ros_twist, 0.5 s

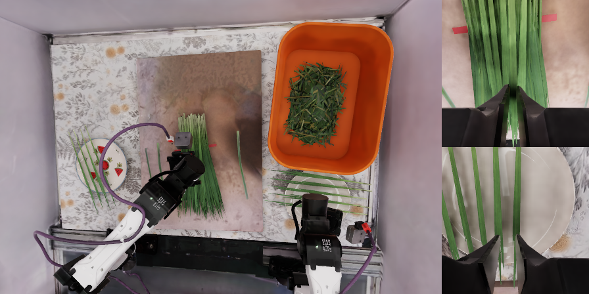R 240 -314 66, 6 -39 -92, -100 1 -7, 21. L 328 70 99, 33 2 -94, 13 -99 2, 6. Camera 477 -119 872, -10 14 -99, 9 -98 -15

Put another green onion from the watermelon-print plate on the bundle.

right_twist: {linear: {x: 0.000, y: 0.001, z: -0.007}, angular: {x: 0.00, y: 0.03, z: 0.00}}
right_gripper: {position: 0.022}
left_twist: {linear: {x: 0.001, y: 0.000, z: 0.000}, angular: {x: -0.01, y: 0.00, z: 0.00}}
left_gripper: {position: 0.005}
